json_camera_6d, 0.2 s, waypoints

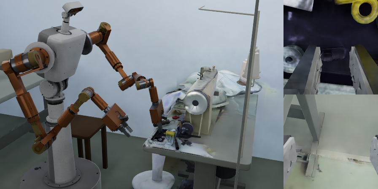R -64 189 1619, 68 72 12, -18 33 -93, 43. L 109 196 1884, 20 94 29, -22 33 -92, 16. Camera 858, 0 -94 -34
{"right": {"position": [-0.064, 0.189, 1.619], "rotation": [0.707, -0.609, -0.358, -0.183, 0.332, -0.925], "gripper": 0.043}, "left": {"position": [0.109, 0.196, 1.884], "rotation": [0.954, -0.117, -0.275, -0.223, 0.334, -0.916], "gripper": 0.016}}

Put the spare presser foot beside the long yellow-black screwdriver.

{"right": {"position": [-0.064, 0.189, 1.619], "rotation": [0.707, -0.609, -0.358, -0.183, 0.332, -0.925], "gripper": 0.042}, "left": {"position": [0.109, 0.197, 1.885], "rotation": [0.955, -0.116, -0.273, -0.222, 0.334, -0.916], "gripper": 0.014}}
